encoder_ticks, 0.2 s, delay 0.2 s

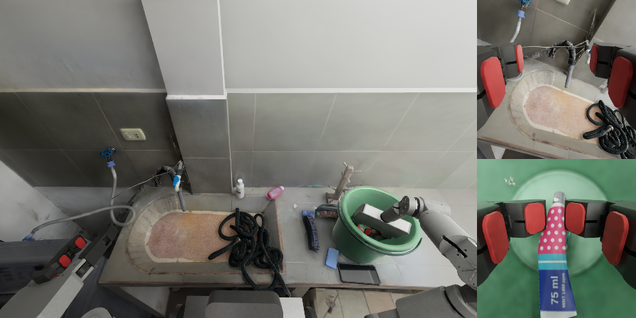R joints -94 -64 -117 103 -27 46 14, 459 -601 80, 26 -15 -95, -53 -85 -1, 3. L joints 15 -70 -82 -107 -158 77 -20, 255 507 432, 93 2 -36, 13 -95 29, 106. Camera -46 2 1109, 70 3 -71, 2 -100 -2
983,1315,714,3218,1739,2572,2204,3,2222,1248,1111,827,251,2925,1815,106

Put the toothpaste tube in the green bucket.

963,1325,705,3242,1730,2523,2210,0,2223,1247,1109,824,250,2923,1814,106
